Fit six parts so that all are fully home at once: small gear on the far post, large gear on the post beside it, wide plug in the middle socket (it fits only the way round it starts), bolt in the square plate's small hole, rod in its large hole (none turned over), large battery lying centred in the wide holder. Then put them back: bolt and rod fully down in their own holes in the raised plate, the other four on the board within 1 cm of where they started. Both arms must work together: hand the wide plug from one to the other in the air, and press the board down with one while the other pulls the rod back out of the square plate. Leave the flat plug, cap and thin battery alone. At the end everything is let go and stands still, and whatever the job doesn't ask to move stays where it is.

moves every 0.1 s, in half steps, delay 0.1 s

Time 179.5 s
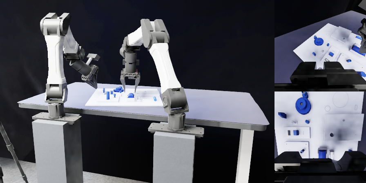C513 R493569574496597524600503501050 L447574599561563548563498423001

R496444483504494498485 L502510513503496500505
R487448475507486498485 L500508508503496500505
R473460470517476502500 L500510503500498500505
R460462472527468506505 L499510501499498501505
R448470474533462508500 L499512499499498501505
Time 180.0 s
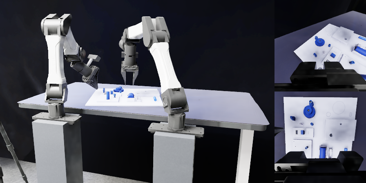C513 R492562571494596528599504509036 L447574601561561551564500423001

R439478490539462511500 L500510497497498500505
R438482500542462513500 L500508497497498500505
R439484505543462515500 L501504499500500500505
R438478506545462516500 L501502501500500500505
R435474506546462517500 L500500500500500500505
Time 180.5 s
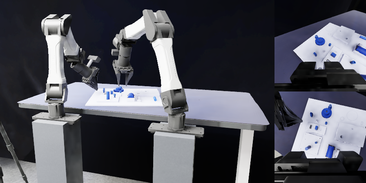C513 R482562566480589540594505534036 L447575601560562551565499424001

R434472505546462517500 L500498500500500500505
R435472503545462516500 L500498500500500500505
R439474505542466516500 L500498500500500500505
R445478504539470514500 L500498500500500500505
R461480505530480511500 L500498500500500500505
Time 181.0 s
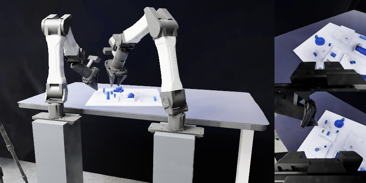C513 R473562564463578551583503555036 L447575601560562550565499424001

R471488506522488509500 L500498500500500500505
R479494505517492508500 L500498500500500500505
R485500502513496506500 L500498500500500500505
R487506496512496505500 L500498500500500500505
R487506494509496505500 L500498500500500500505
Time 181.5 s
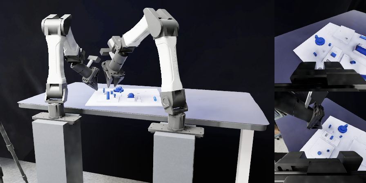C513 R470564565459573554580501560036 L447575601560562550565499424001

R488502495507496504500 L500498500500500500505
R490502496507498504500 L500498500500500500505
R490506496506498503500 L500498500500500500505
R491508495 L500498500500500500505
R493508493 L500498500500500500505
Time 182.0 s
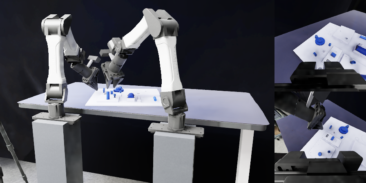C513 R469565565457571555580501561036 L447575601560562550565499424001

R494508492 L500498500500500500505
R497510492 L500498500500500500505
R497510492 L500498500500500500505
R498506493 L500498500500500500505
L500498500500500500505
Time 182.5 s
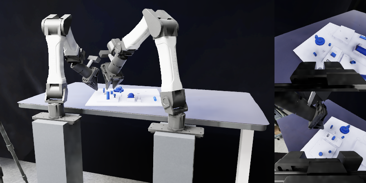C513 R468566564457571555579501562036 L447575601560562550565499424001

R499496501 L501498501500500500505
R501496501 L500498503500500500505
L500498503501500501505
L500498503503500500505
R501496501 L500496503503500500505
